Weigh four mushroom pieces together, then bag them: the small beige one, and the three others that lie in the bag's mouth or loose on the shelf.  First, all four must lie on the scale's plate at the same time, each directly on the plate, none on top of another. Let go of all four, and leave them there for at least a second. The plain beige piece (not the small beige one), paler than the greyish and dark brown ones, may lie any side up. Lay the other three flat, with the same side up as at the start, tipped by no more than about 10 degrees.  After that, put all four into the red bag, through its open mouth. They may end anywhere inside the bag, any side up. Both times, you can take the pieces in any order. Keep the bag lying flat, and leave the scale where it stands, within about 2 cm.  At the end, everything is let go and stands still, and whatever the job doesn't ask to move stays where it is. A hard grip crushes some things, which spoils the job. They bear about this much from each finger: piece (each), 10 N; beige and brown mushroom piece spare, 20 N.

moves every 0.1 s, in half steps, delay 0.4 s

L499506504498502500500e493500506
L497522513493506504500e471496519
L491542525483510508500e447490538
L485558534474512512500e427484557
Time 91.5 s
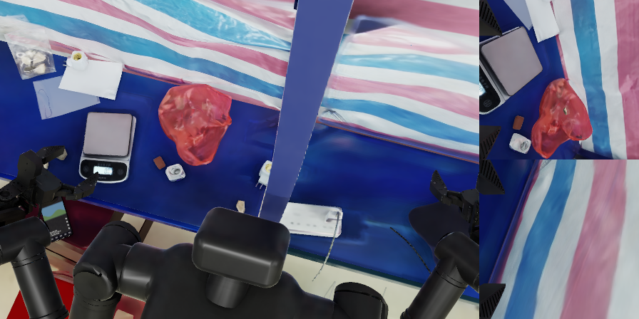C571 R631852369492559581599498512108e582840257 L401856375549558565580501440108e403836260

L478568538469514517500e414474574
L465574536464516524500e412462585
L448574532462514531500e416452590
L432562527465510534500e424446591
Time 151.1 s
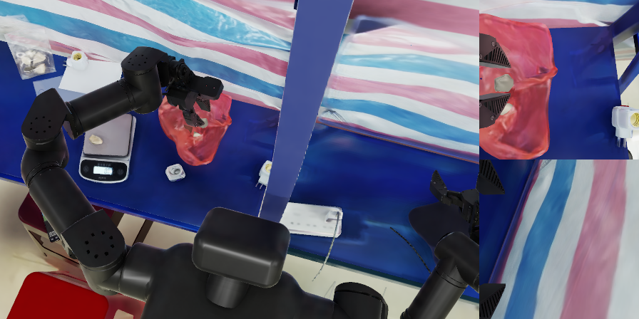C571 R631852369492559581599498512108e582840257 L472877412525597498463508408035e395792358

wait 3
L482500502e490498494
L436500506e467490481
L375498507499498504500e440480462
L322496501497496507500e422474444
L294490484495494505500e414472425
L283488462493494504500e415472412
L295488443495494503500e424474406
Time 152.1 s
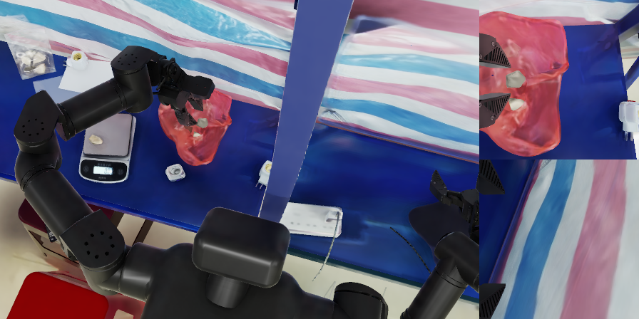C571 R631852369492559581599498512108e582840257 L459876412525597498462507408035e389790353

L323490431494494501500e439480409
L366492433494496501500e457486426
L421496456e476492454
L470498484e492496483
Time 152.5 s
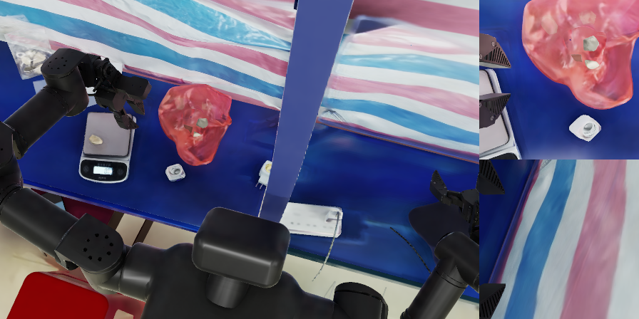C571 R631852369492559581599498512108e582840257 L417874405523597494465503406035e374785338

L493500497
hold
hold
hold
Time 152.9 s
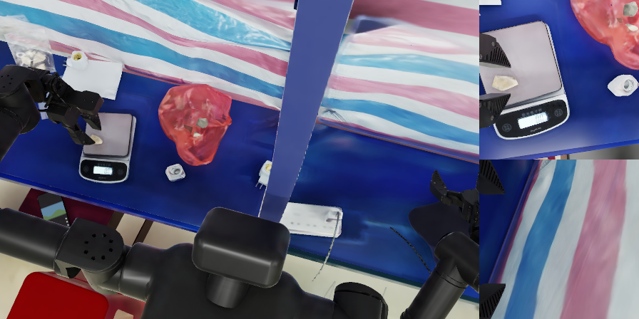C571 R631852369492559581599498512108e582840257 L399872395523597492467500406035e366782327

L500508500500502500500
L500516500500504500500
L502522498500506500500
L500522498
L500522498500506500500
L500520498500506500500
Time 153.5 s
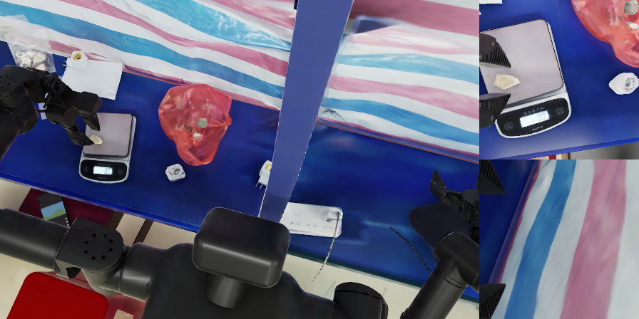C571 R631852369492559581599498512108e582840257 L399873396522597492465500406035e366782327

L500514498
L500514500500500500495
L500514500500500500495
L502512498498500500494
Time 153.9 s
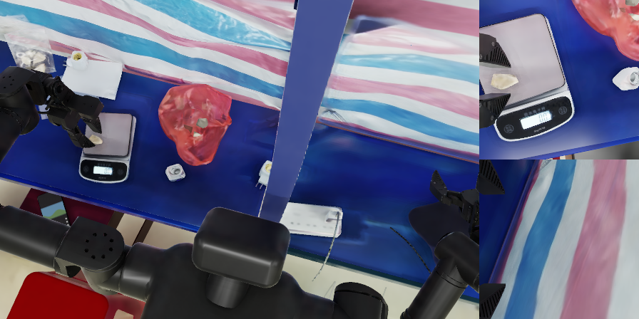C571 R631852369492559581599498512108e582840257 L399877395522597491461500408035e367783329

L500506500500500500494
L502502500500500500494
L500502500500500500494
L500502500500500500494
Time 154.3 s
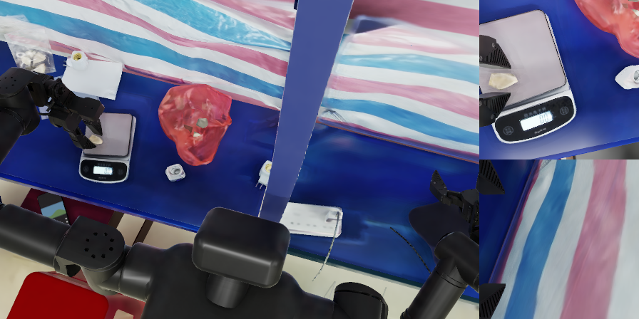C571 R631852369492559581599498512108e582840257 L398879395522597491461500408031e368784329

L500502498500500500494
hold
hold
hold
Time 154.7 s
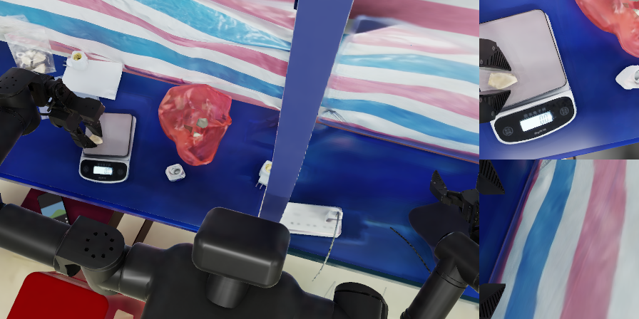C571 R631852369492559581599498512108e582840257 L399880395522597491461500408024e368784330

L500488500
L500478500
L500468502
L501466504
L501478504
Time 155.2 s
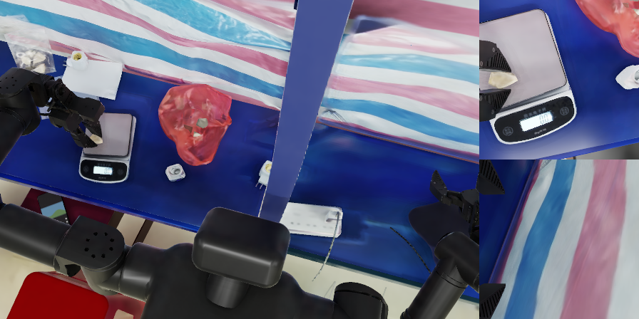C571 R631852369492559581599498512108e582840257 L399879395522597491461500408022e368784329

L503490503
L502494502
L501494504
L501496504
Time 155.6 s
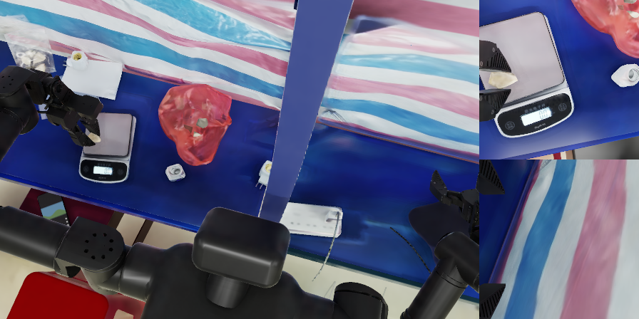C571 R631852369492559581599498512108e582840257 L398874395522597491461500408022e367783328

L500496502
L500496502
hold
hold
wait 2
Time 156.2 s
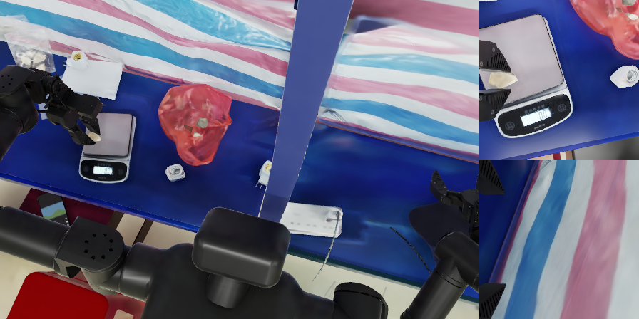C571 R631852369492559581599498512108e582840257 L399874395522597491461500408022e367783328

L510502508e504502507
L539506526502498498500e511506522
L580510548503494495500e524510542
L614514561505492495500e535512556
L639514565507492494500e545514566
L655514560505492497500e554516570
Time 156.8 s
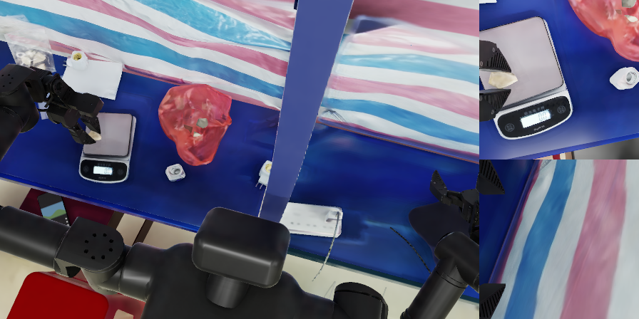C571 R631852369492559581599498512108e582840257 L402874397523597491462501407022e369783331

L657514551503492497500e563514572
L656514539504492499500e566512567
L635512525504492501500e564510558
L618508513504496501500e557508547
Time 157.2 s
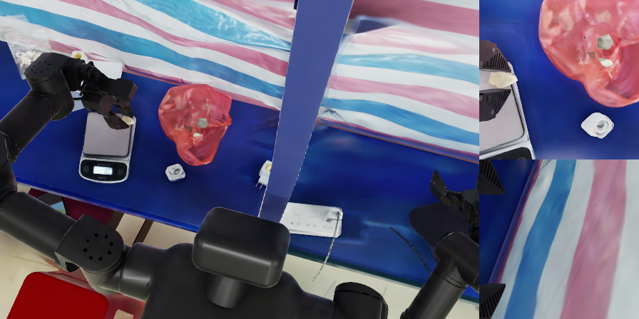C571 R631852369492559581599498512108e582840257 L427877411526596497470505405022e377786342

L585508506503496503500e547504535
L551506499e529504520
L520504498e512502508
L504502501
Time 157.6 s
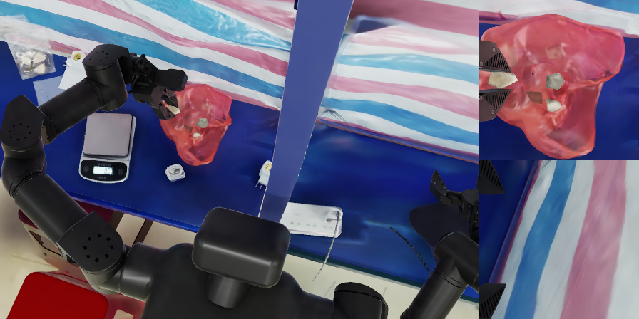C571 R631852369492559581599498512108e582840257 L456879417527596502476509403022e388788354

hold
hold
hold
hold
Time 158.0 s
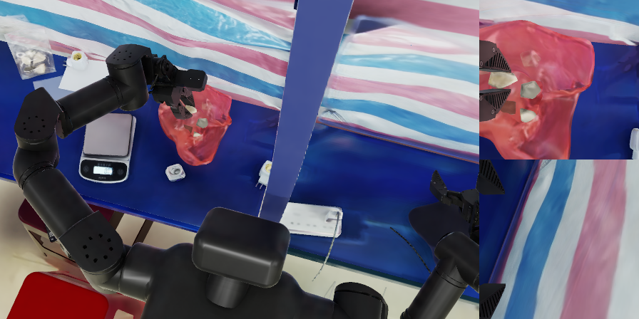C571 R631852369492559581599498512108e582840257 L462880417526597502477509403022e393788357

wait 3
L500510500
L500520500
L500528498
L500528498
L500528498
L498528498
L498522498
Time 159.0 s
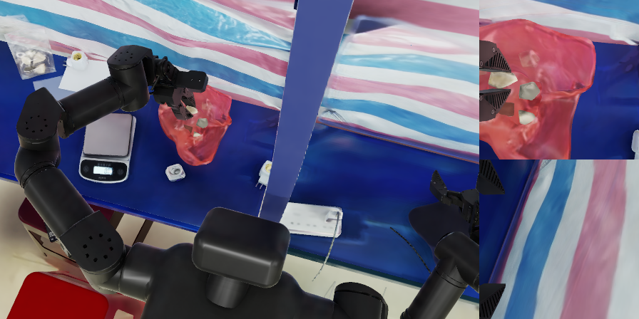C571 R631852369492559581599498512108e582840257 L463883418526597503476509403022e394789357

L498516498
L500510500500500500506
L498506498500500500506
L498490498500500500505
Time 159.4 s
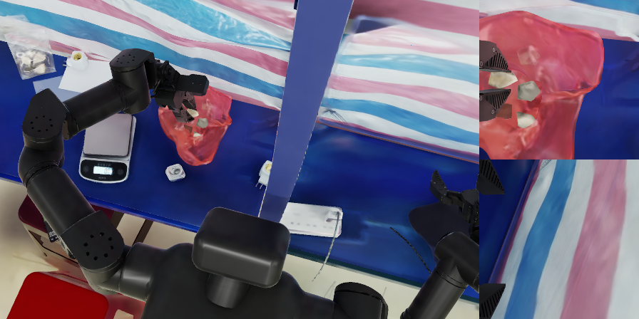C571 R631852369492559581599498512108e582840257 L463887418526597503477509403022e395791358

L498478498
L498470500
L500468500
L500468500
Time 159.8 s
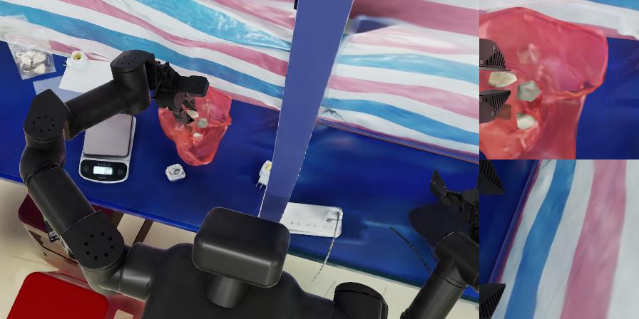C571 R631852369492559581599498512108e582840257 L463888418526597503477509403027e395791358

L500470500
L497472495500500500512
L493472487500500500512
L493474485500500500519
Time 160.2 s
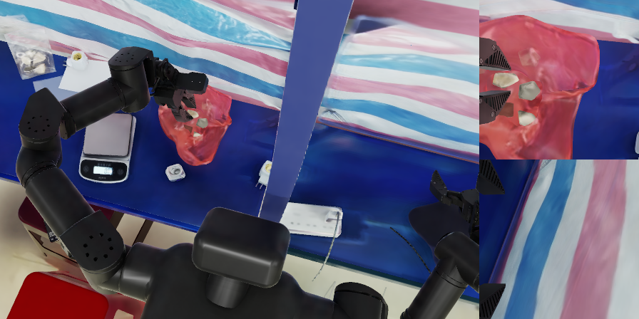C571 R631852369492559581599498512108e582840257 L463882418526597503476509403027e394789357

L493474485500500500514
L494474483498500500520
L492472483500500500514
L493472485500500500520
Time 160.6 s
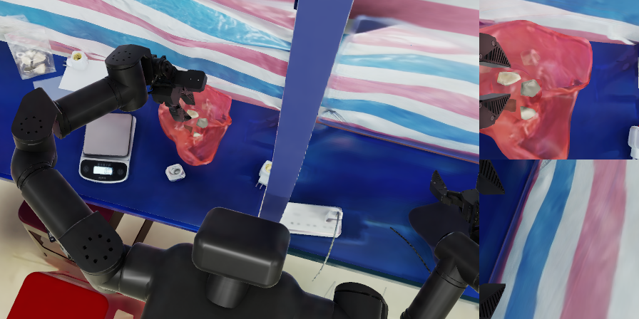C571 R631852369492559581599498512108e582840257 L462877416525597503477509403040e391787356

L493474485500500500514
L498484492500500500509
L499494496
hold
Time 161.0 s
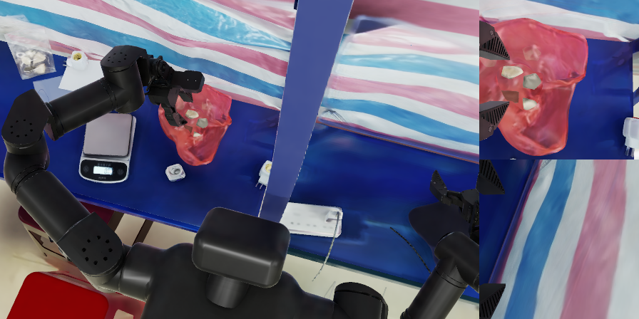C571 R631852369492559581599498512108e582840257 L460872413525597502477509403060e388785354

hold
hold
hold
hold
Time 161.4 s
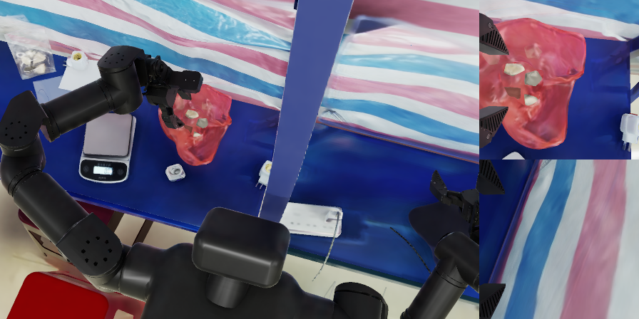C571 R631852369492559581599498512108e582840257 L460870412525597503477509403069e387784353

hold
hold
hold
hold
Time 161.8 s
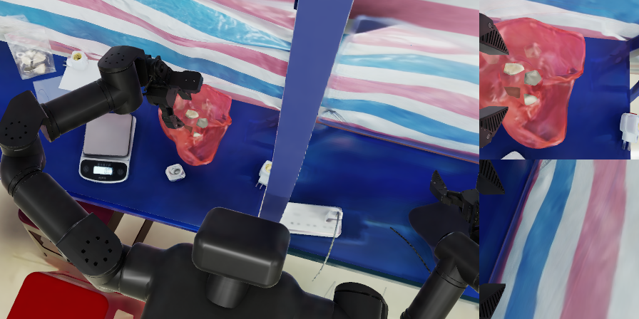C571 R631852369492559581599498512108e582840257 L460870412525597503477509403069e387784353

hold
hold
hold
hold
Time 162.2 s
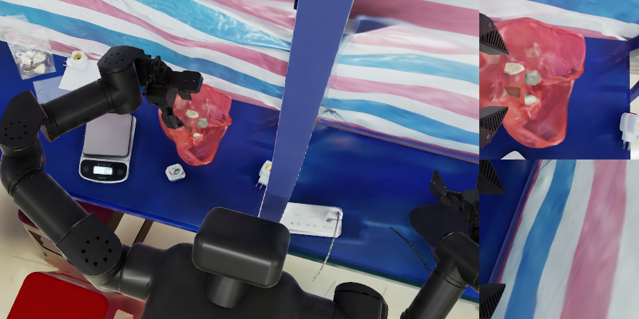C571 R631852369492559581599498512108e582840257 L460870412525597503477509403069e387784353

hold
hold
hold
hold
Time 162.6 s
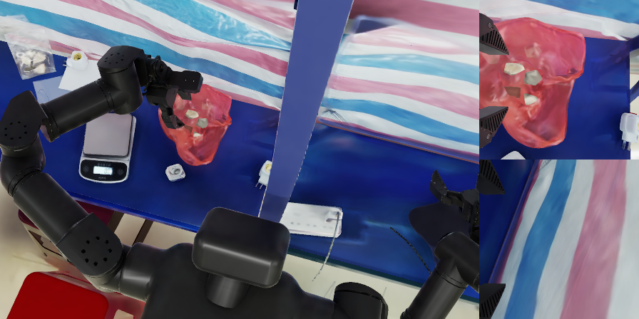C571 R631852369492559581599498512108e582840257 L460870412525597503477509403069e387784353

done
